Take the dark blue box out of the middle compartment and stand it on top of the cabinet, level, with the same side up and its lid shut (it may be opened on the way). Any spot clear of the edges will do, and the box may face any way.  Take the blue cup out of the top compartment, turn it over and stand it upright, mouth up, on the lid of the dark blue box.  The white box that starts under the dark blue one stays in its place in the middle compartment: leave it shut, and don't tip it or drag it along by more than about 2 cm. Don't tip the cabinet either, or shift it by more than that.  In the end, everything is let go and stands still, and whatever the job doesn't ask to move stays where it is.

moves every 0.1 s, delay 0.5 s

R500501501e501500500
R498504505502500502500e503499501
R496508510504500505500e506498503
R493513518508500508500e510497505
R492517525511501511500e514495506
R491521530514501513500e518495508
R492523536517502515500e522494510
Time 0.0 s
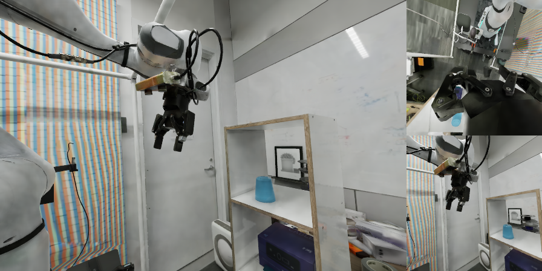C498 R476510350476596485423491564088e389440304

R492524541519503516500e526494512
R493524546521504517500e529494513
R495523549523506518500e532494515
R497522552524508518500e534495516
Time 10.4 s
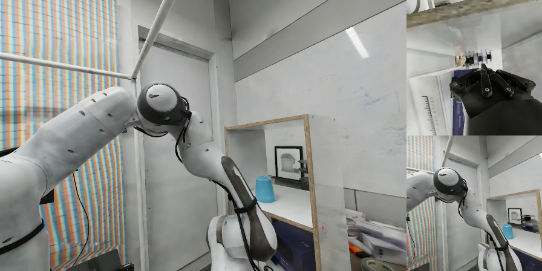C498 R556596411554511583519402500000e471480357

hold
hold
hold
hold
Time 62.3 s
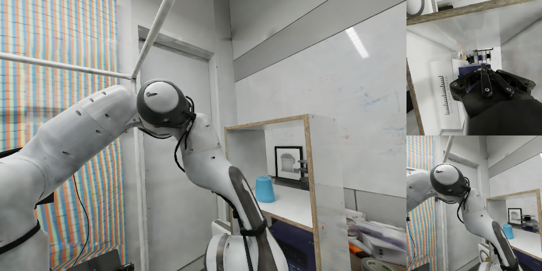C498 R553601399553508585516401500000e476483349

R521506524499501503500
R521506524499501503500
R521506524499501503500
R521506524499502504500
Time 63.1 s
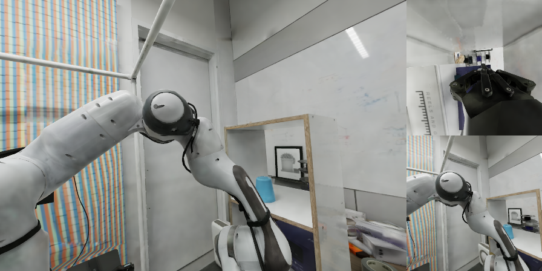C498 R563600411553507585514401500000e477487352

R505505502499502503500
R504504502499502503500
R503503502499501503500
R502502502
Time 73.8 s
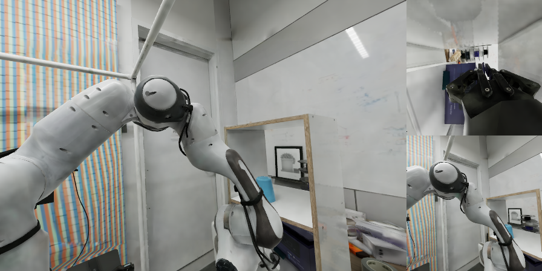C498 R567590413564509576513401501016e472478350

R504497493498508499500e502495488
R501497496498506499500e503496486
R499497497499504499500
R499497497499503499500
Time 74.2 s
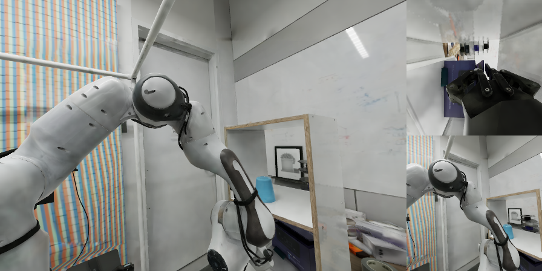C498 R568590412570510571511401502016e472476350

R498498499
R496498502
R496498503
R496498502
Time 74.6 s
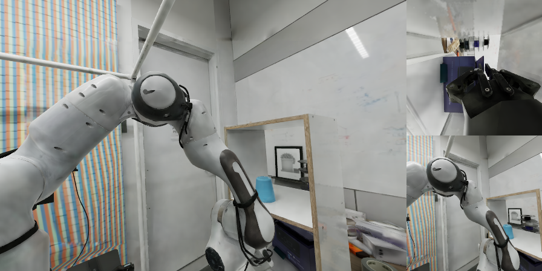C498 R570589410574510567511401502016e473476347

R498499500
R499499498
R500499498
hold
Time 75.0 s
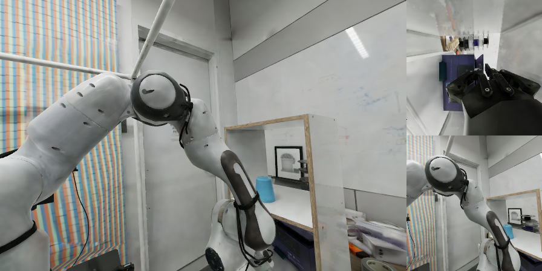C498 R570589410574510566510401503016e473476346

hold
hold
hold
R506501501
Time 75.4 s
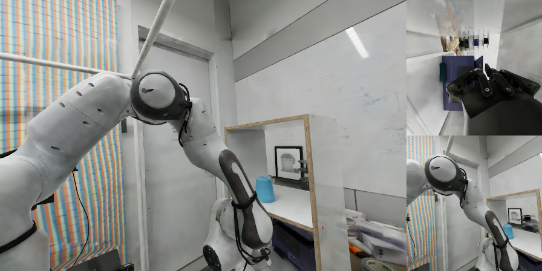C498 R569589410575510565510401503016e473475346

R511501503
R511501503
R514502505e508508491
R515503505e510510489
R516504506
R514505505
R513508507500498501500
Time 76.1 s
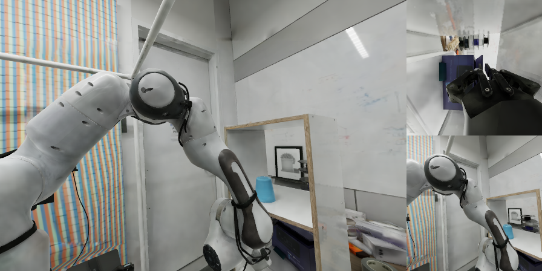C498 R570588409575510565510401504016e473475345

R513509509500497501500e511514491
R511509509500497501500e512515489
R510510508500497502484
R508512505500498503484
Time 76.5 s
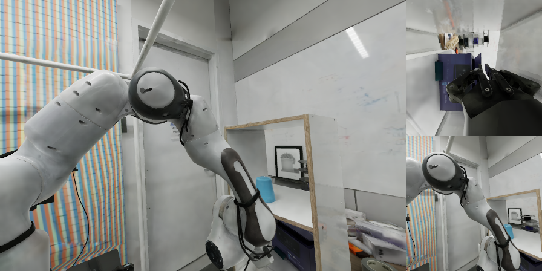C498 R572587409576510564511401503016e474475343

R507511506500498502487
R506509507500498501495
R507508507
R506507506e508512496
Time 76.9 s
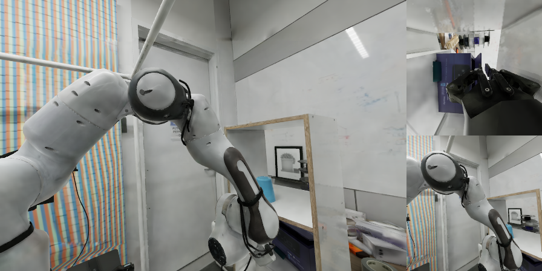C498 R574587410576512564513401504013e474475341

R506507506e508512496
R506506505
R505506504
R503505502
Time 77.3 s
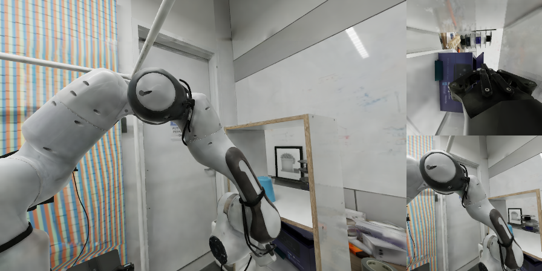C498 R574588410576514564515401505004e475476340

R500503501
R499502500
R498501500
R498500499
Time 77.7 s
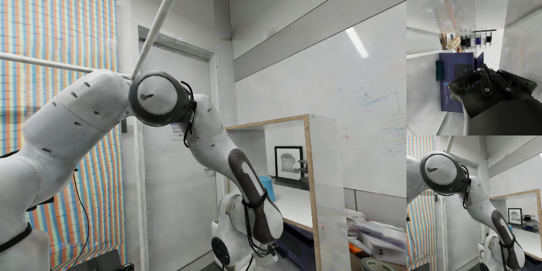C498 R576589411575514565514401505004e476477339

R498500499
R498500499
R498500499
R498500499
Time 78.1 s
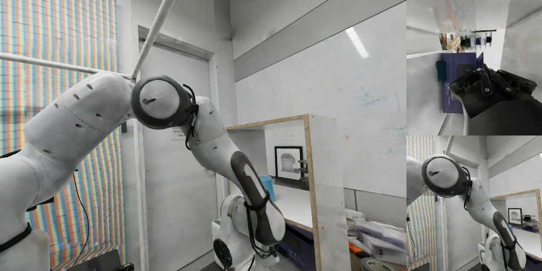C498 R576590412575514565514401505004e477479339

R498500499
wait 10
R500498500
R497498498500499500496
R494498495500498500496
R489498490500496500496
R485497486501495500496
R481495483501494501496e496488483
R479493480502494501496e495486482
R477492479502494502496
R475492479501494503496
R474491479501493503496
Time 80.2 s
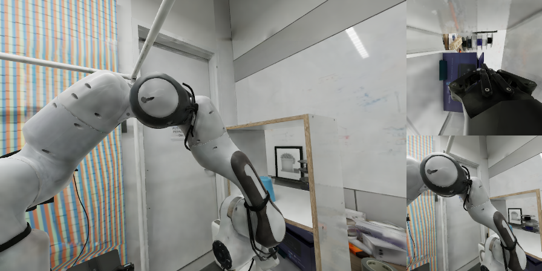C498 R574591410573515567515401507004e477478337

R473491480501493503496
R474491479501493503496
R474491479501493503496
R481492484502495502496
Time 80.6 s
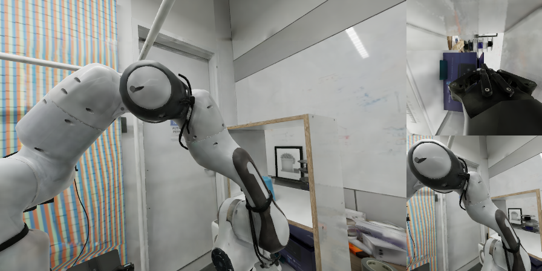C498 R569591404568517571516402509004e476474333

R483492486502496502496
R484493487502496502496
R486493488501496502496
R487493489501496502496
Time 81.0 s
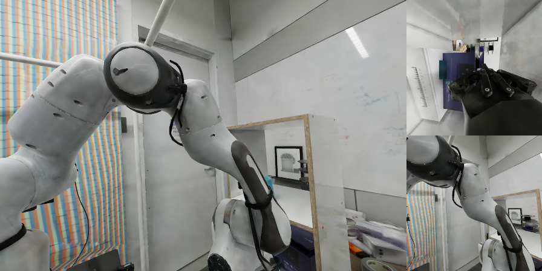C498 R562590398562521576518402511004e473470329

R489493490501496502496
R490493491501497502496
R491493492502497502496
R491493492501497502496
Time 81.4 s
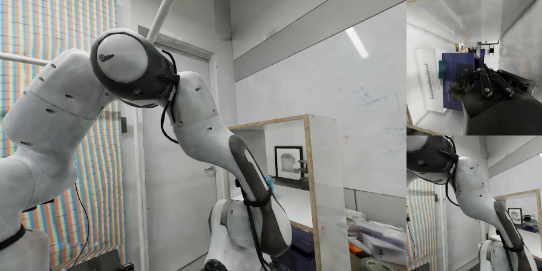C498 R557589394558522578520403513004e471467327

R492493492501497503496
R494494494501498502496
R496494496
R499495498
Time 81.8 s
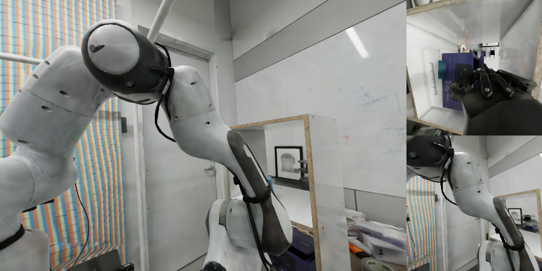C498 R554588391555524580521403515004e470465326

R500495499
R501495499
R501495499
R501496499
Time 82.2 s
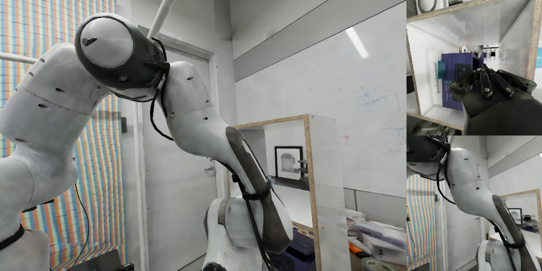C498 R553588390553525581522404516004e469464325

R501496500
R501497501
R501497501
R501498502
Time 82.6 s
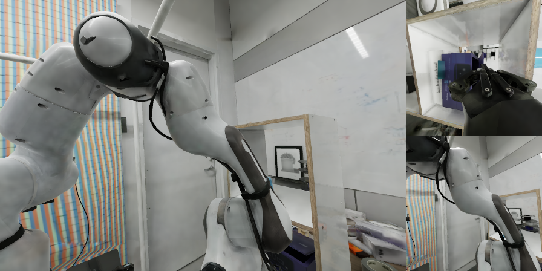C498 R552587389553526581523404516004e468463325

R501498502
R501498502
R501498502
R501498502
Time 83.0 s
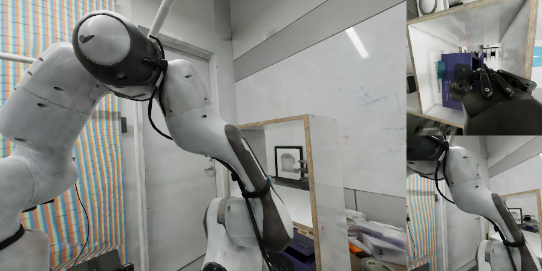C498 R552587389553526581524404515004e468463325

hold
hold
hold
hold
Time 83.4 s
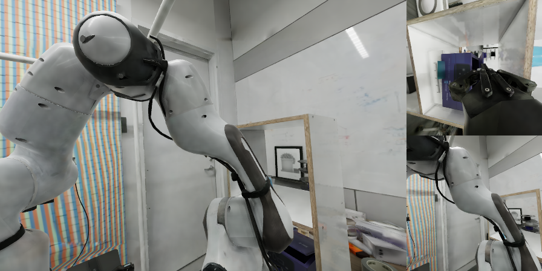C498 R552587389552525581523404515004e468463326

R499498497499500501496
R497496495498500502496
R497496495498500502514
R497498495498500502512
R497500496498500502511
R496504496498500503500
R496506496498500503500
R496507496498500503500
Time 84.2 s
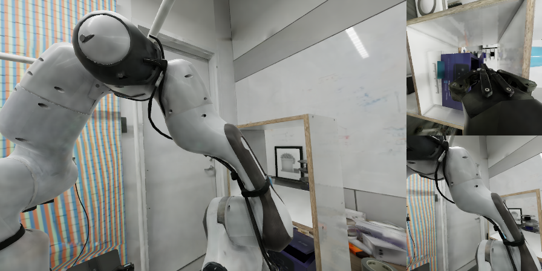C498 R552585389553525581523404514005e467462326

R497506497498500502500
R499504498
R500502499
hold
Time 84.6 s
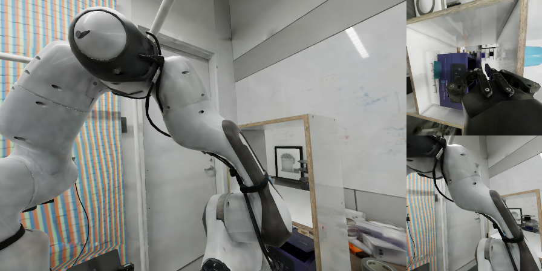C498 R552584389553524581523404514017e466461326

hold
R497498495
R493497490
R489497486498500498500
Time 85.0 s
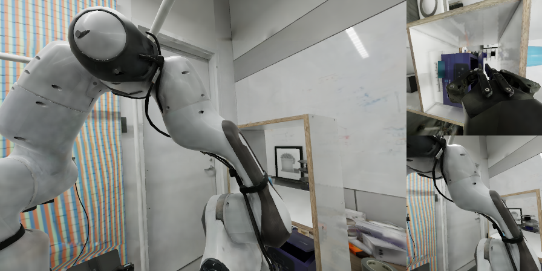C498 R551585388552527581525404515017e466461326

R486496485497500496500
R480497491491499487500
R475498497485497478500
R475499502479496471500
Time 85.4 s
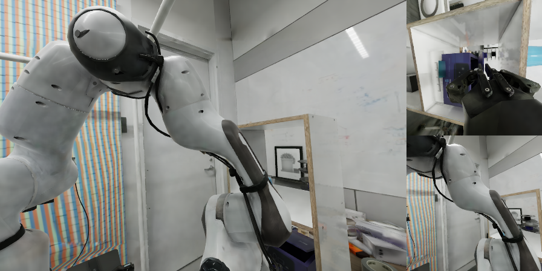C498 R551586387552527581525405516017e466460325

R478499505475495466500
R486498507470493462533
R494497506467491459533
R500498504464489458530
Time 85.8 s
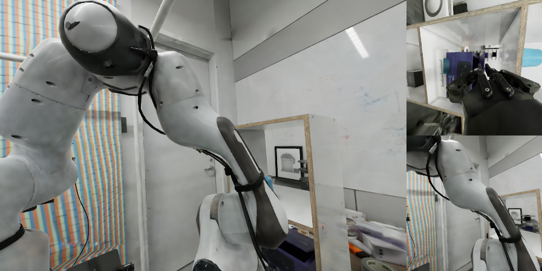C498 R546586384552530580518405524017e463458325

R504499503462488458521
R505501503461488459511
R505501503460487459500
R505502503460487460500e490497525
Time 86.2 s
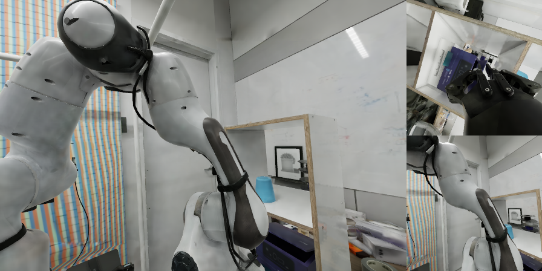C498 R540586386556532576482414549029e460456328

R505502503459486460500e479500558
R504502502470490471500
R503500504480494480500e485501540
R503497504489496487500
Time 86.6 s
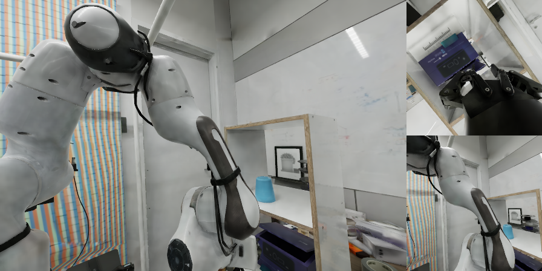C498 R540587388560535572445452568050e457454333

R504499501495498491500
R505500495497500493500
R506501494498501493500
R505501496498501494500
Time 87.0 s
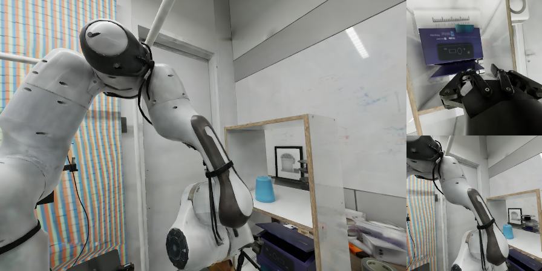C498 R541588388562539568430488570050e454454341

R504502498498500495500
R503503500499500497500
R502503501
R501503501
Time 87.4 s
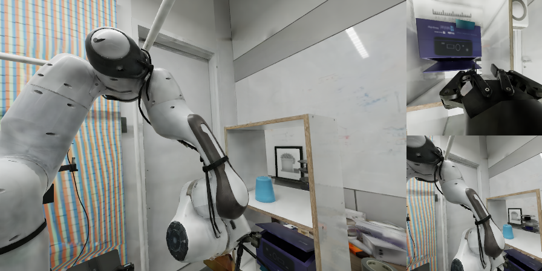C498 R540587389562539568427495569050e451453346

R501502501
hold
R502499501
R502499501
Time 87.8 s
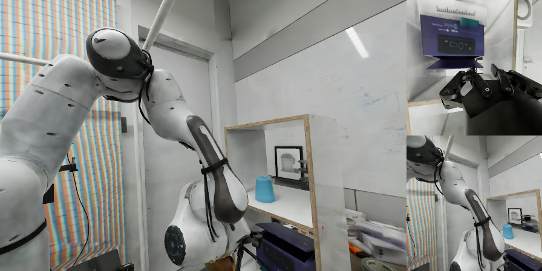C498 R541587388564537567428499569050e452454347

R502499501
R502499501
hold
hold
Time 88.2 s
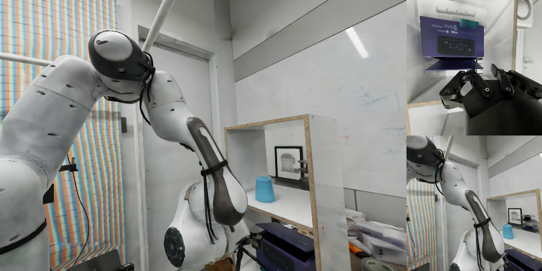C498 R541587388564537567428499569050e452454347

hold
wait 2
R507505507
R515509515
R521513522
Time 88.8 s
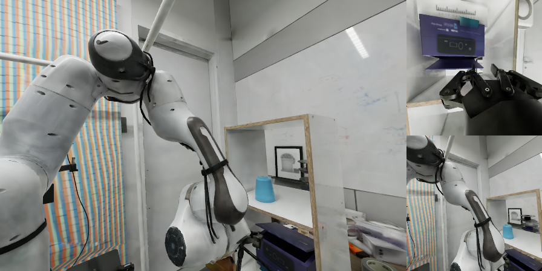C498 R541587389564537567428499569050e452455348

R523517525e509523532
R523520525e507525536
R521520523500500503500
R516517517501501504500
R515514511502502505500
R514512507503503506500e500516522
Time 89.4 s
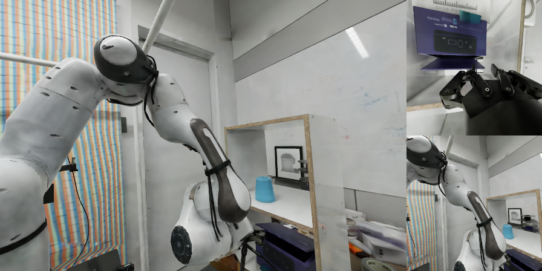C498 R545587392565535568428501569050e453457350

R513510505503503506500e498515523
R509508505503503506500
R507509507504502506500
R507509506504503506500
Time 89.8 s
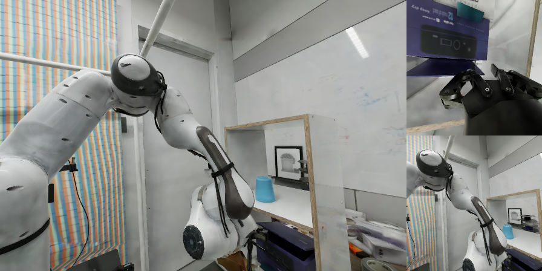C498 R550592400564536568426506567050e455463359

R508508504504503506500e498513517
R509508504504503506500e497513518
R507507505504502506500
R505507504504502505460
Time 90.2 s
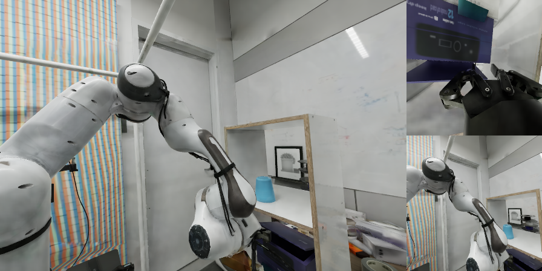C498 R553593402564536568426506567050e454466363

R503506501504503505460
R503504499504503505460
R501503499504503506464
R500504499504502506474
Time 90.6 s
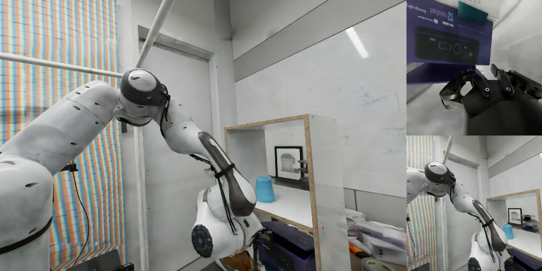C498 R555594403564537567426506567050e454468367

R500505497503502505484
R499506497502501504491
R497506498501501503495
R497506498501501503495
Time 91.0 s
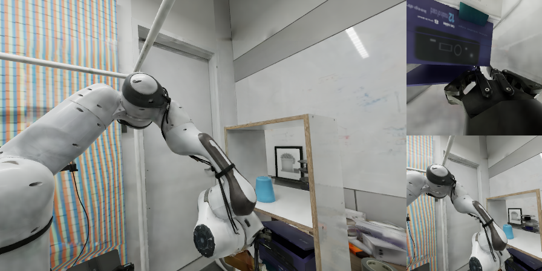C498 R556594405564536568426505567016e453469369

R497506498501500503495
R497506499
R497506499
R497506499
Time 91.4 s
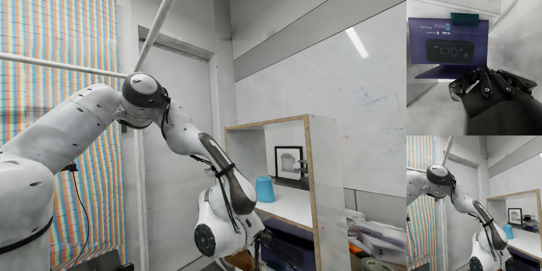C498 R556594404565536567427502569005e453469369

R497506499
R497506499
R497506499
R497506499
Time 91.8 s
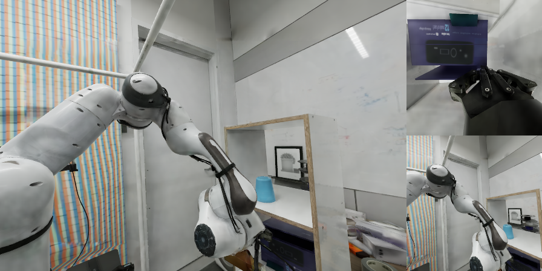C498 R556594404565536567428500569005e453469369

R497506499
R497506499
R497506499
R497506499
R497506499
R498503499
R500499499
R500499499498499501525
R500499499498499500525e497499502
R500499499498499500523
